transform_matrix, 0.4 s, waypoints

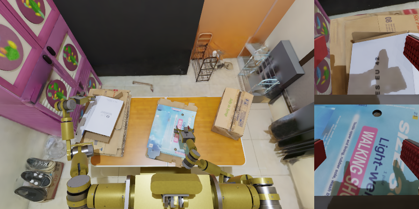R 450 -122 85, 70 9 -70, 3 -99 -10, 83. L 693 619 154, 63 -14 -76, -20 -98 1, 83. Camera 54 49 1323, 43 2 -90, 0 -100 -2
right matrix: 0.710 0.031 0.704 0.450 -0.047 -0.995 0.092 -0.122 0.703 -0.099 -0.704 0.085; gripper: 0.083
left matrix: 0.751 -0.200 0.629 0.693 -0.145 -0.980 -0.138 0.619 0.644 0.013 -0.765 0.154; gripper: 0.083

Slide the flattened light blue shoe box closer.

right matrix: 0.640 0.098 0.762 0.437 -0.004 -0.991 0.131 -0.109 0.768 -0.087 -0.634 0.065
left matrix: 0.751 -0.199 0.629 0.693 -0.144 -0.980 -0.138 0.619 0.644 0.013 -0.765 0.154
